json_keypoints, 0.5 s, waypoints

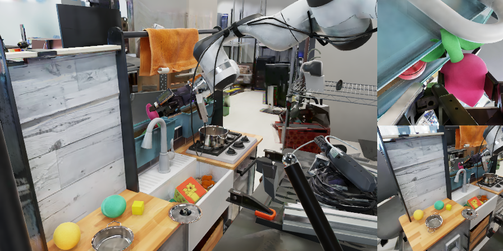R 796 -130 325, 62 64 -45, -18 68 71, 53. Camera 119 684 638, 51 -80 -32, -84 -54 0
{"arm": {"points": [721.5, -207.5, 380.0, 802.3, -155.2, 299.5, 788.9, -105.7, 351.4]}}

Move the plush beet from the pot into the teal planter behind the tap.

{"arm": {"points": [751.2, -158.7, 382.8, 821.9, -96.4, 306.6, 812.5, -71.1, 325.9]}}
